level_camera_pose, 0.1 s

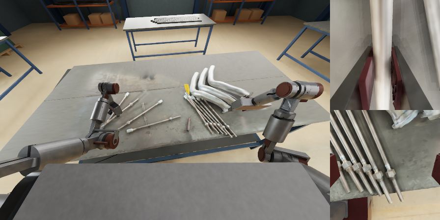R 459 563 410, 1 93 37, 100 -1 0, 84. L -419 744 497, -5 100 -5, -79 0 61, 13. Base. Head 0 54. Camera 766, -1 81 59, 100 2 0
R615641353501593537600499500084 L395686374495600495421500561013 B500500500 E500500

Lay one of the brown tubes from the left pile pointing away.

L395685374495600495421500561000 E500499
